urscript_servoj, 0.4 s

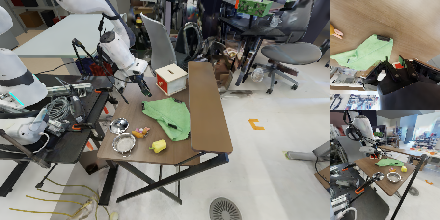R joints -5 38 25 -128 53 193 -67, 575 132 75, 37 16 -92, -41 91 0, 42. Camera 734 -503 613, -7 69 -72, 99 11 0
servoj([-0.0827, 0.6673, 0.4285, -2.2359, 0.9236, 3.3742, -1.1695])
rq_move(133)

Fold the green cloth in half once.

servoj([-0.1530, 0.8404, 0.4870, -2.1595, 0.8331, 3.4683, -1.1767])
rq_move(132)
